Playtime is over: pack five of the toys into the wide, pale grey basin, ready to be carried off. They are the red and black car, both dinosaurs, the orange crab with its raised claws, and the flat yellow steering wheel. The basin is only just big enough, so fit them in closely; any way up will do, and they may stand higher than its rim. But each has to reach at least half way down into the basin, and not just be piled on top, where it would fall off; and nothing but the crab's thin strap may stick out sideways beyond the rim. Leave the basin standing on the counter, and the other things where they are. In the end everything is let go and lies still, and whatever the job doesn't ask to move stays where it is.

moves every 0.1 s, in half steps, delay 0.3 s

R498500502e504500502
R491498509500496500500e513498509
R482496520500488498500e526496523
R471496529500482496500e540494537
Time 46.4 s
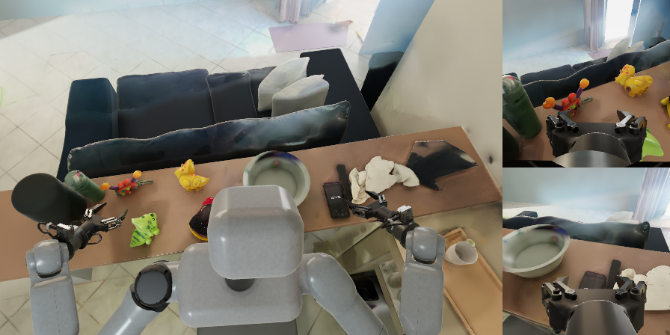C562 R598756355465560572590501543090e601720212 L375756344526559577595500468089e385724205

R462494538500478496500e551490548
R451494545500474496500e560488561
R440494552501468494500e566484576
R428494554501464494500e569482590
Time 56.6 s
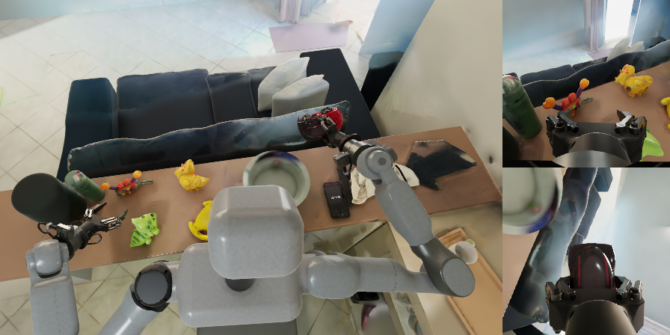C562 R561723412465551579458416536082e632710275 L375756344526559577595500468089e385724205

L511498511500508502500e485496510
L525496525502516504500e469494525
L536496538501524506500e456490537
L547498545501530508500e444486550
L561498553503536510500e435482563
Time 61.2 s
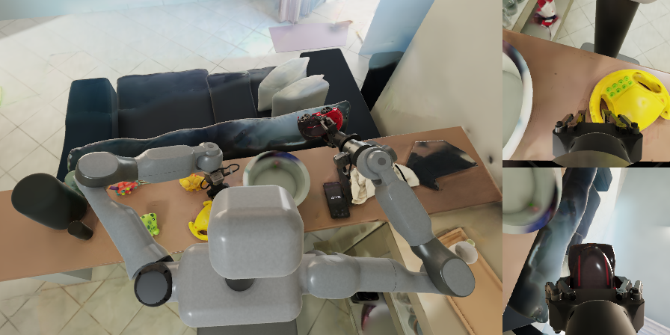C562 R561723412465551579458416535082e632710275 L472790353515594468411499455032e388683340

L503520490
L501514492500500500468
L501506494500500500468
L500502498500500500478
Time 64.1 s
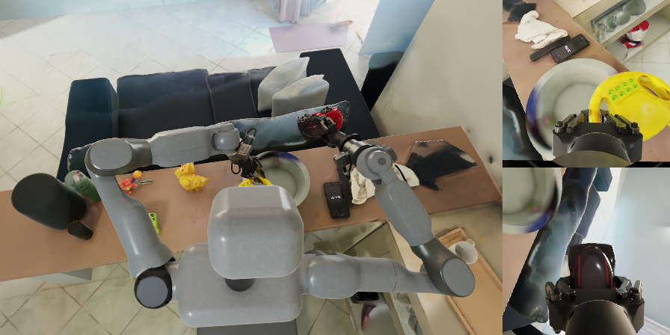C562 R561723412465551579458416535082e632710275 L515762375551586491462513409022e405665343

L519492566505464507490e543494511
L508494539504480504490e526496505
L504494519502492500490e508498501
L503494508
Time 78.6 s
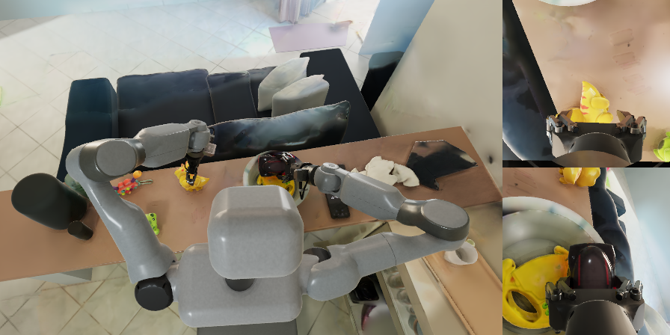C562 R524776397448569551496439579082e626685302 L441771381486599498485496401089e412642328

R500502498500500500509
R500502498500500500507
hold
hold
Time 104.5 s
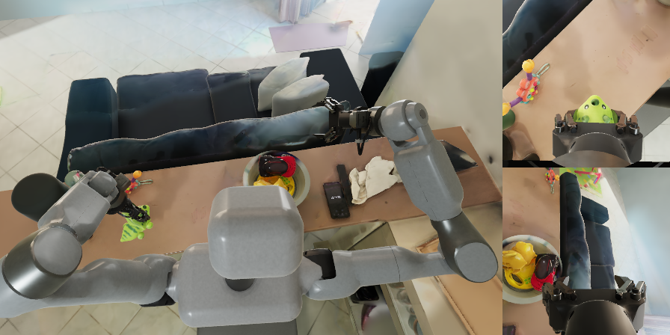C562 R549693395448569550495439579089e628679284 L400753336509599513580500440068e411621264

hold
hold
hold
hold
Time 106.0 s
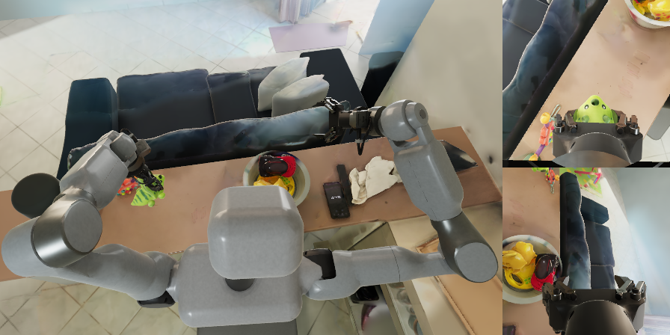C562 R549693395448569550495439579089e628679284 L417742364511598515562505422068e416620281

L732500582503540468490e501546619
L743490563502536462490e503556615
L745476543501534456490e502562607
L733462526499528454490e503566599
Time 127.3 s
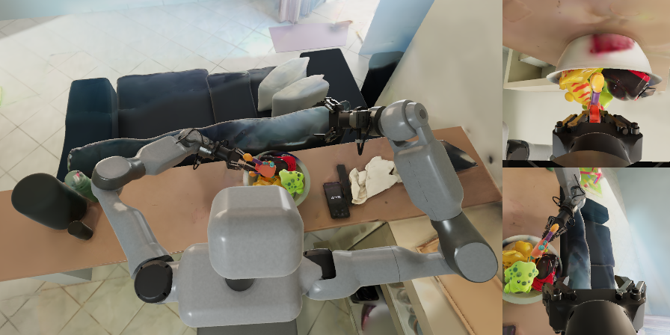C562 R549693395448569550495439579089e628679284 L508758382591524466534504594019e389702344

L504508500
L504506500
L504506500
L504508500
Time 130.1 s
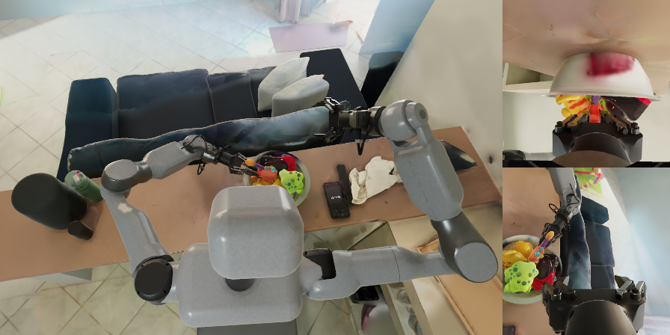C562 R549693395448569550495439579089e628679284 L509769382591523467534504594019e392710345

L502510500
L502512500
L500512500
L500508500
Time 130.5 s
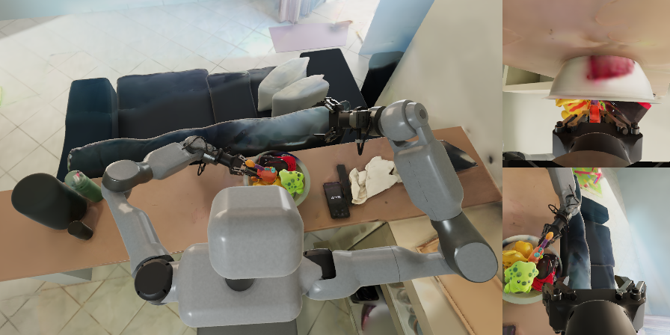C562 R549693395448569550495439579089e628679284 L510771382591523466534503594019e392711345

L500500500
hold
hold
hold
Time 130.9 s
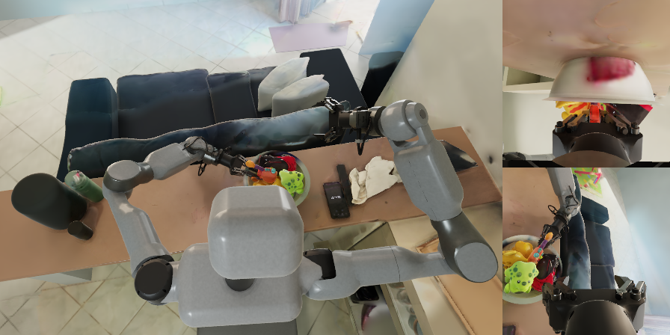C562 R549693395448569550495439579089e628679284 L510771382591523466534503594019e393711346

hold
L500500500500500500518
L500500500500500500518
L500500500500500500516
L500500500500500500505
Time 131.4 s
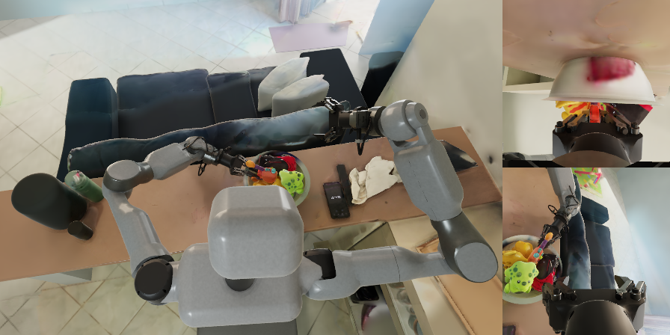C562 R549693395448569550495439579089e628679284 L510771382591523466534503594019e393711346

hold
hold
hold
L490496503
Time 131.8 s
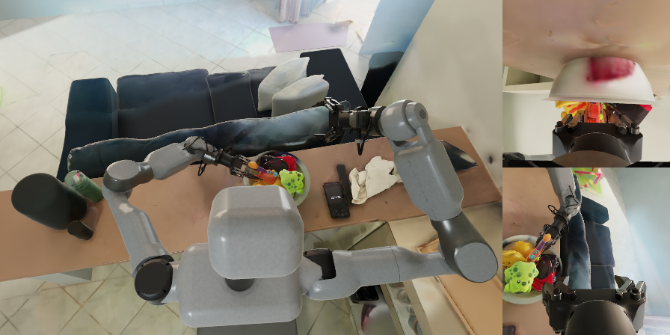C562 R549693395448569550495439579089e628679284 L510771382591523466534503594035e393711345

L479492508
L483492508
L483492510
L479490508
L472486515
L476486514
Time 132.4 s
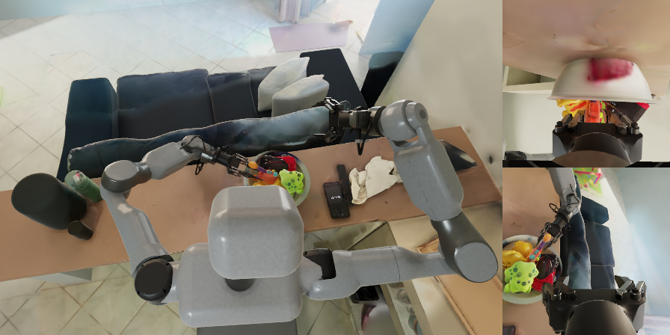C562 R549693395448569550495439579089e628679284 L507770383591524466534504594035e391711345

L476486514500500498540
L477484512500500498540
L474484513502498500540
L474484513500500500524
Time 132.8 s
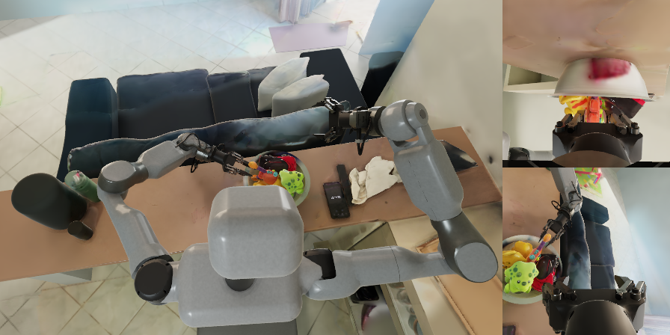C562 R549693395448569550495439579089e628679284 L502768384591523466534504594041e390710344

L475482511500500500513
L479486512500500498505
L470458513
L464436516
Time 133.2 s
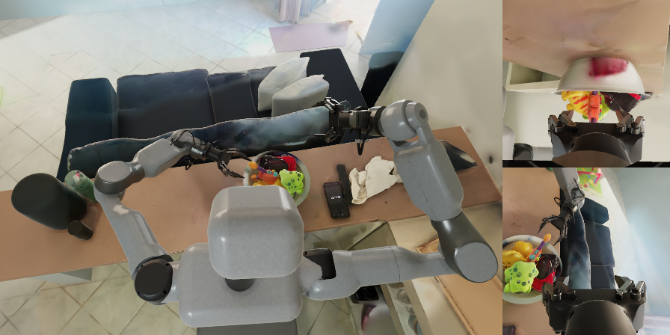C562 R549693395448569550495439579089e628679284 L497766386591523466534504594086e388709342

L468414519
L481412510
L485410504
L483410504
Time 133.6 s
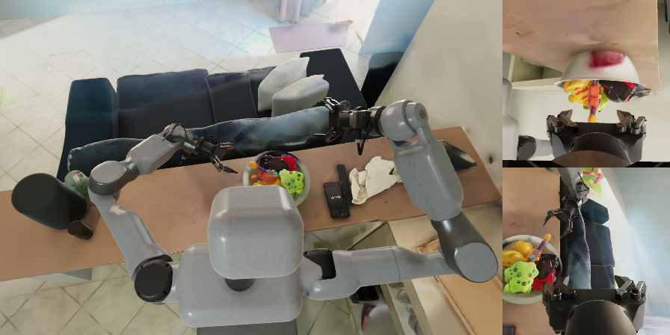C562 R549693395448569550495439579089e628679284 L490757389591523466534504594089e385705341

L490444503
L498480500
L503500494
L502500496
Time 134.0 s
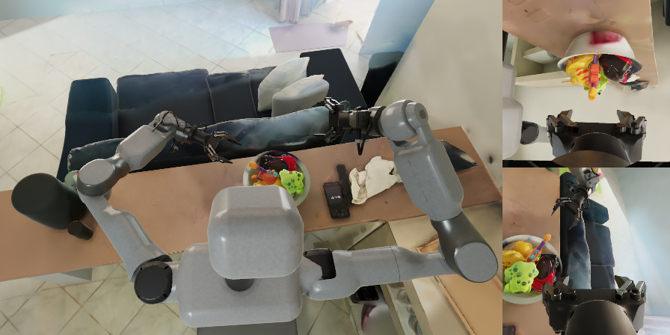C562 R549693395448569550495439579089e628679284 L487741391591523466534503594089e382698338

hold
hold
hold
hold
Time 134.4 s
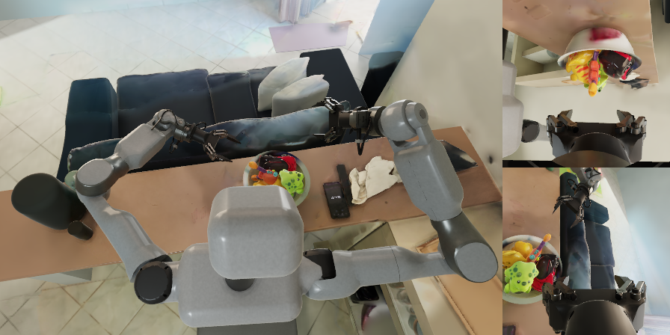C562 R549693395448569550495439579089e628679284 L487739391591523466534503594089e382697338

hold
hold
hold
hold
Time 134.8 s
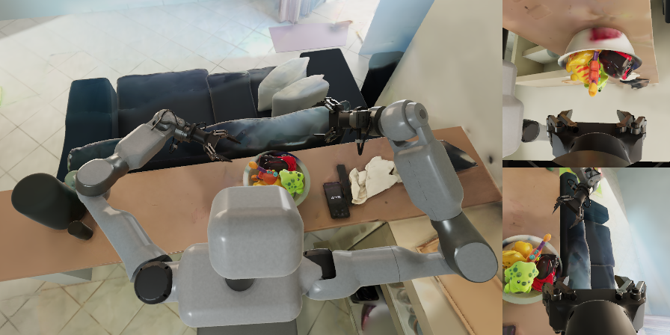C562 R549693395448569550495439579089e628679284 L487739391591523466534503594089e382697338

hold
hold
hold
hold
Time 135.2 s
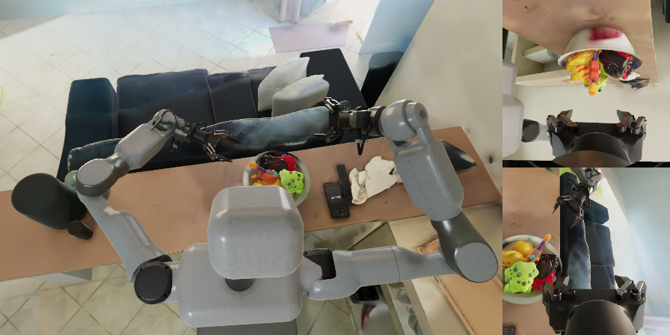C562 R549693395448569550495439579089e628679284 L487739391591523466534503594089e382697338

hold
hold
hold
hold
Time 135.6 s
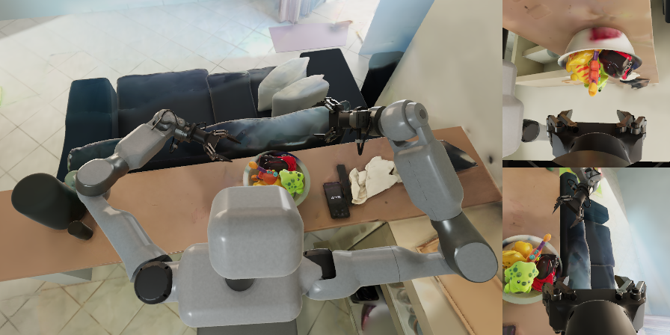C562 R549693395448569550495439579089e628679284 L487739391591523466534503594089e382697338

done
